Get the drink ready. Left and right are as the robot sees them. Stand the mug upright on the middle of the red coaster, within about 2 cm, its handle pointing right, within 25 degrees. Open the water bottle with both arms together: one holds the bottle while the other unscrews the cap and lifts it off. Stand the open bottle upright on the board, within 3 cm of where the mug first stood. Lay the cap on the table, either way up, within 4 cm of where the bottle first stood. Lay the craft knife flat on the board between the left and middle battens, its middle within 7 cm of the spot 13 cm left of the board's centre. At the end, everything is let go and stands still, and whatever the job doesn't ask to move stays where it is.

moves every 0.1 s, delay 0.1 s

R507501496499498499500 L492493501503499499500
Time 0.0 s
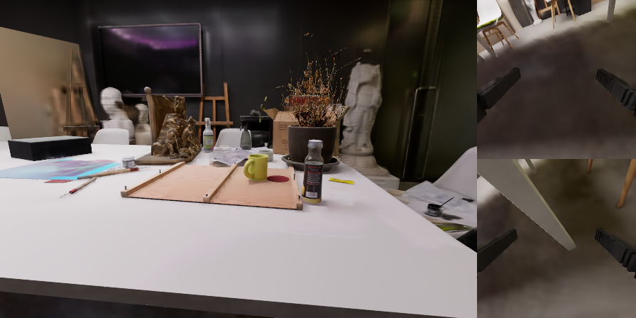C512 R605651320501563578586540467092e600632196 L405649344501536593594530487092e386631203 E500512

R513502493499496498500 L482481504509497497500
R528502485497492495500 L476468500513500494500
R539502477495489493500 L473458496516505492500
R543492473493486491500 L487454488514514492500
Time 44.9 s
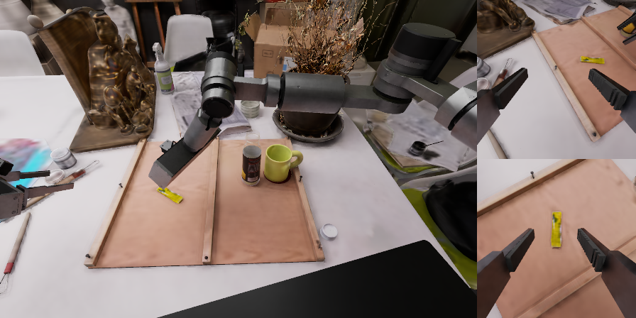C545 R460617347454584528551500586051e566547332 L404602332535563569589500455074e335548221 E485545

hold
hold
hold
hold
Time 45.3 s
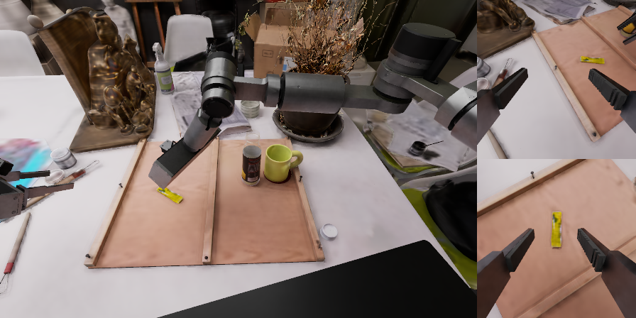C545 R460617347454584527551500586051e566547332 L404602332535563569589500455074e335548221 E485545

hold
hold
hold
hold
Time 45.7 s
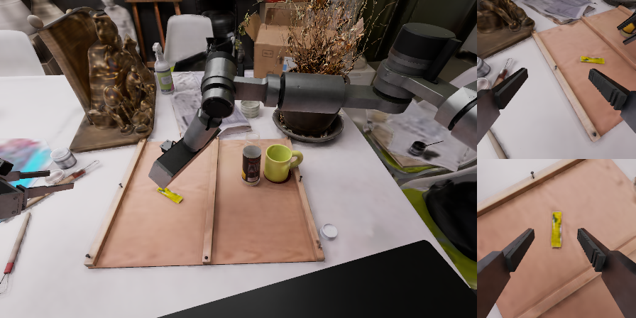C545 R460617347454584528551500586051e566547332 L404602332535563569589500455074e335548221 E485545

hold
hold
hold
hold
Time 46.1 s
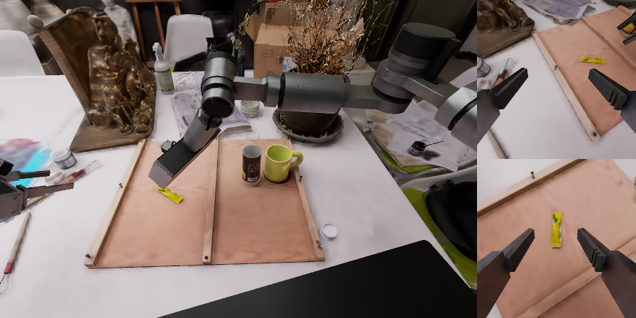C545 R460617347454584527551500586051e566547332 L404602332535563569589500455074e335548221 E485545

done
